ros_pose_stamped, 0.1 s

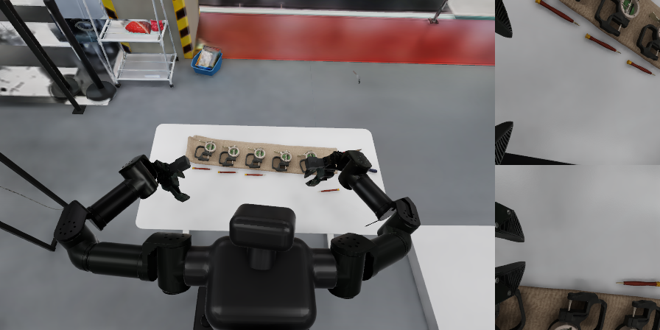R 490 -243 69, 8 38 -92, 98 11 13, 27. L 399 299 131, 15 -40 -91, -94 -35 -1, 96. Camera -153 37 1304, 50 0 -86, 2 -100 1
right_pose: {position: {x: 0.4899, y: -0.2431, z: 0.0686}, orientation: {x: -0.643, y: -0.740, z: -0.174, w: 0.097}}
right_gripper: {position: 0.0267}
left_pose: {position: {x: 0.3991, y: 0.2988, z: 0.1313}, orientation: {x: 0.801, y: -0.558, z: 0.181, w: 0.121}}
left_gripper: {position: 0.0964}

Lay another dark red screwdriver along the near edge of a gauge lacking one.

right_pose: {position: {x: 0.4852, y: -0.2822, z: 0.0699}, orientation: {x: -0.647, y: -0.741, z: -0.152, w: 0.098}}
right_gripper: {position: 0.0280}
left_pose: {position: {x: 0.3992, y: 0.2988, z: 0.1312}, orientation: {x: 0.800, y: -0.559, z: 0.181, w: 0.121}}
